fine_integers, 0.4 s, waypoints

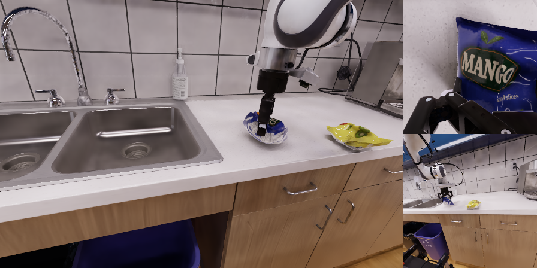R 605 138 235, -4 2 -100, -82 57 4, 82. Camera 150 440 469, 86 -23 -45, -23 -97 5
60503,13836,23484,14429,-27638,-524,8177

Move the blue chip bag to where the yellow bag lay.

61376,14040,22849,14298,-27955,-64,8191
